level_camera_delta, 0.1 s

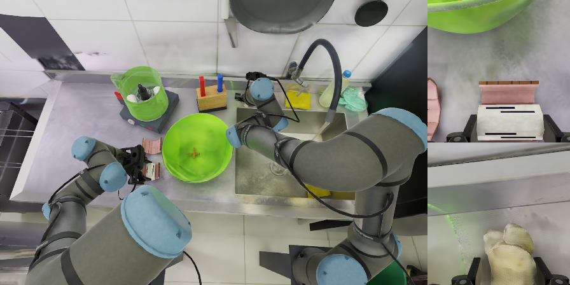R 160 952 617, 0 90 44, 99 7 -13, 56. L -262 943 277, 42 91 2, 6 0 -100, 66. Camera 1223, 0 92 39, 100 0 0

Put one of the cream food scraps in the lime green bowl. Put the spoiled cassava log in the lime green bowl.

R500500500500500500459 L499500501500500500460
